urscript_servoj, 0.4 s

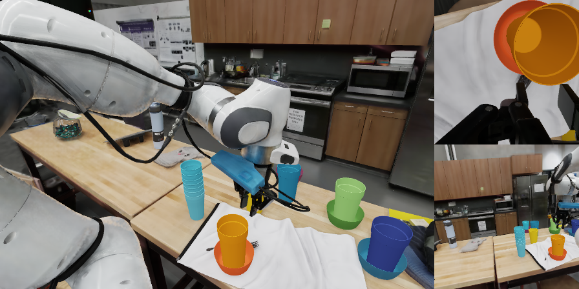R joints -33 -31 15 -150 17 116 -8, 353 -80 214, -3 14 -99, 35 93 12, 34. Camera -131 -300 660, 76 48 -43, 51 -86 -5
servoj([-0.5721, -0.5445, 0.2532, -2.6137, 0.2881, 2.0176, -0.1431])
rq_move(158)

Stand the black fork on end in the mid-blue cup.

servoj([-0.6487, -0.1047, 0.3063, -2.3341, 0.2472, 1.9453, 0.1680])
rq_move(141)
